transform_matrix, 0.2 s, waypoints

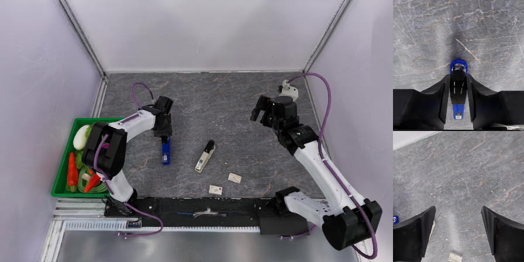R 315 -232 234, 86 -2 -51, -15 -96 -22, 81. L 328 186 45, 38 3 -92, 9 -100 0, 28. Camera -161 14 954, 48 2 -87, 1 -100 -2
right matrix: 0.490 -0.147 0.859 0.315 -0.262 -0.965 -0.016 -0.232 0.831 -0.218 -0.512 0.234; gripper: 0.081
left matrix: 0.920 0.090 0.382 0.328 0.084 -0.996 0.033 0.186 0.383 0.002 -0.924 0.045; gripper: 0.028

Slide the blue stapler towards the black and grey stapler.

right matrix: 0.490 -0.147 0.859 0.315 -0.263 -0.965 -0.016 -0.232 0.831 -0.218 -0.511 0.234
left matrix: 0.921 0.086 0.380 0.329 0.080 -0.996 0.032 0.186 0.381 0.001 -0.925 0.047; gripper: 0.017
